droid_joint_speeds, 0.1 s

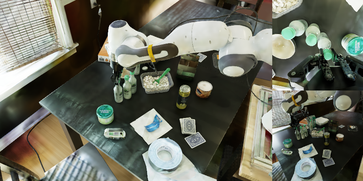R joints 19 65 -21 -50 21 117 -7, 801 128 154, 7 1 -100, -17 99 0, 26. Camera 356 819 955, 30 -61 -73, -90 -44 0

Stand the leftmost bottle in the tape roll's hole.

[0.00, 0.00, 0.00, 0.00, 0.00, 0.00, 0.00, 1.00]
